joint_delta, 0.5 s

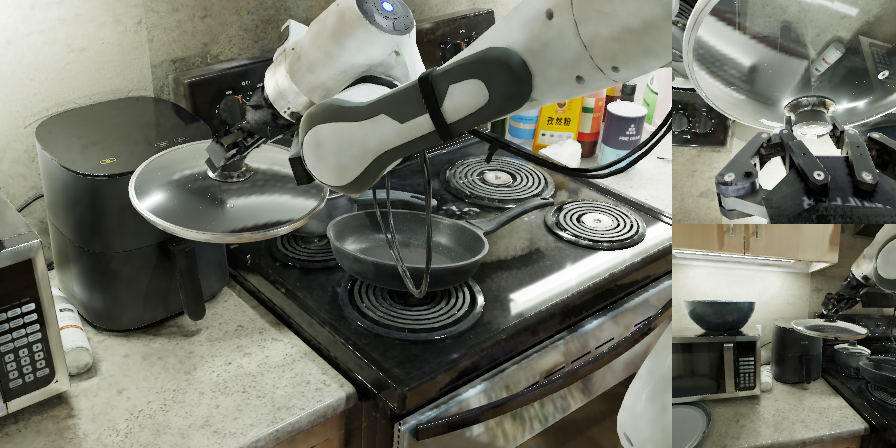R joints 0 -13 5 -136 -3 168 6, 627 62 317, 71 4 -70, -6 100 0, 47. Camera -144 716 791, 58 -65 -50, -75 -67 0

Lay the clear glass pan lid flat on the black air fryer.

R480652503696442449549460
